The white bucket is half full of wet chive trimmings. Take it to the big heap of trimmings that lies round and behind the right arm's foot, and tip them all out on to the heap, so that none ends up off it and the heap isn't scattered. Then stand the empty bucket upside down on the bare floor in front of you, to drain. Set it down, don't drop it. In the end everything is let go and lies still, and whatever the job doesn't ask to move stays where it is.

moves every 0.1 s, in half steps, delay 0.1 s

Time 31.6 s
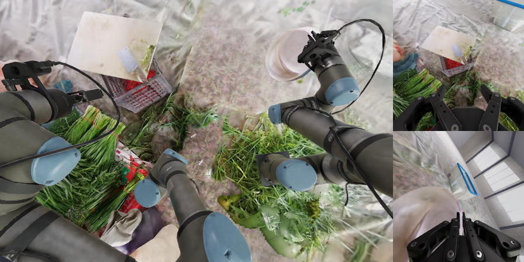C580 R589659365497535594549419532008 L394614293491588547599501516087

R319604534515442468493
R326608510516444469493
R336608490518446470493
R349606472518450473493
R364598458521454476493
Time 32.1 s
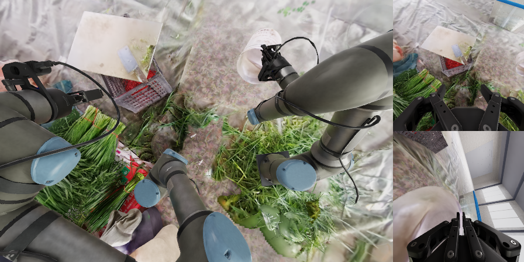C580 R550682369463529588511407535008 L394614293491588547599501516087

R382592450521458479493
R400582444519462482493
R420570446516468485493
R440556450513474488493
R456542462511482491493
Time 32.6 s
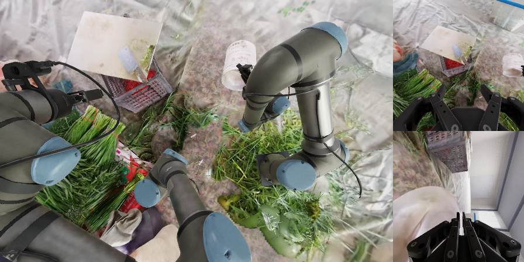C580 R524703356440523577487403519008 L394614293491588547599501516087

R474524475508488494493
R488510489504494498493
R497504497
hold
hold
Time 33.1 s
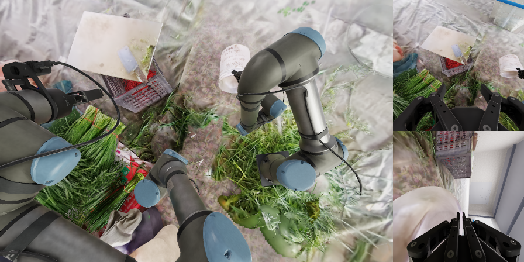C580 R521705353437522574484402515008 L394614293491588547599501516087

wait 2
R498512496500500497493
R495522493501498496493
R494530489502498494493
R494530489504496495493
R492532488505496494493
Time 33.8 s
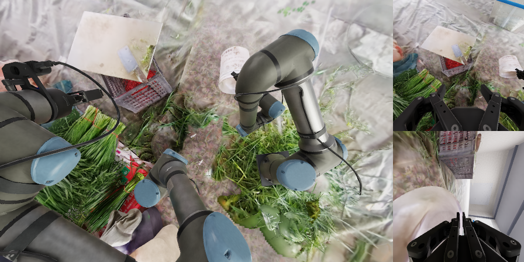C580 R521709352437523574481403514008 L394614293491588547599501516087

R494524492504496495493
R495518496
R499514502
R500510500500500500540
R500504500500500500540
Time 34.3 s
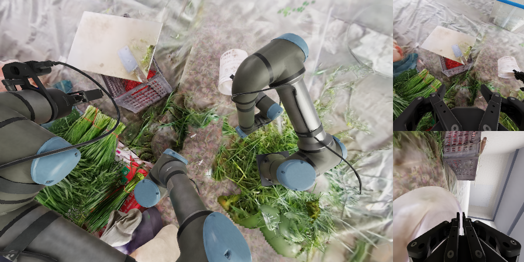C580 R520714351436523573479403512008 L394614293491588547599501516087

R500500500500500500540
R500502500498500499529
R500502500498500499516
hold
hold
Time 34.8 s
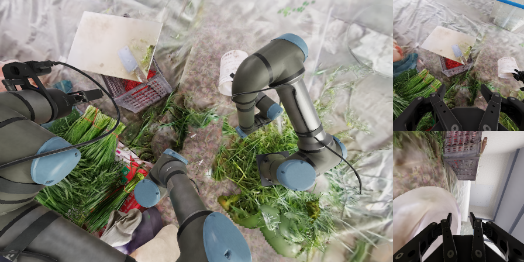C580 R520715351436523573479403512050 L394614293491588547599501516087

hold
hold
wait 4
R502496489499502502500
R504494477497504500500
R505492467496504502500
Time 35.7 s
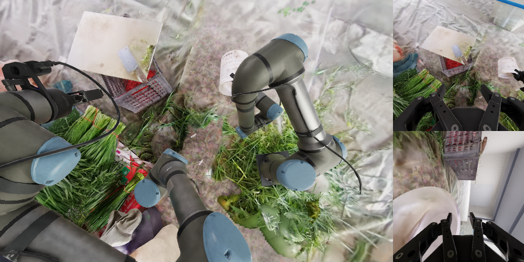C580 R520714350436523573479403513050 L394614293491588547599501516087

R505496467496504502500
R504496469496504502500
R504496469494504500500
R505496467494504500500
R504498474
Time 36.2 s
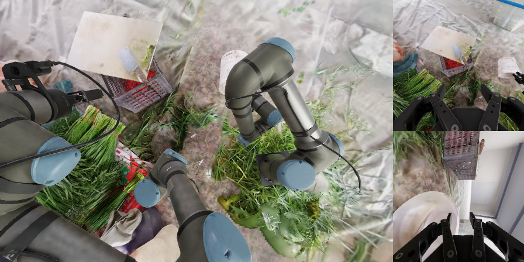C580 R521712343439525575480403516050 L394614293491588547599501516087

R512494484486510504500
R519488493475520505500
R517486496476518506500
R517486499479520506500
R521488500475522507500
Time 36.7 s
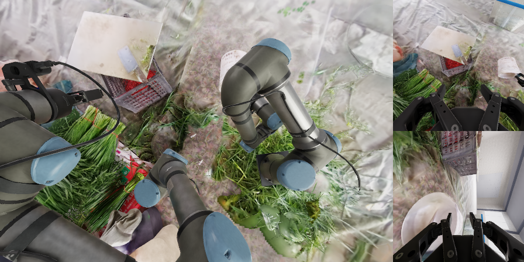C580 R524710340446534577485406531050 L394614293491588547599501516087

R530486499467530508500
R530488502465528509500
R530492505465528509500
R532492506467528508500
R522496506479520506500
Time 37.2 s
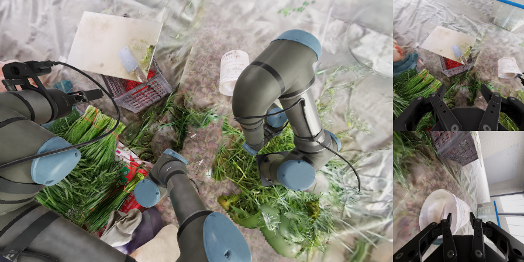C580 R531708340460551576500417555050 L394614293491588547599501516087

R522496506479518506500
R525502508476520506500
R522496508479518506500
R521498510479520506500
R522502511476520506500
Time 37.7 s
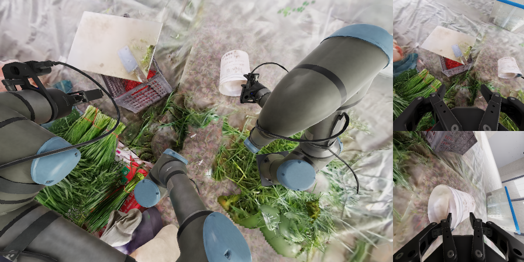C580 R536708342469563572513428568050 L394614293491588547599501516087

R522498511478520507500
R521502510479518506500
R522504511476520506500
R521502513479518506500
R522504514479518506500
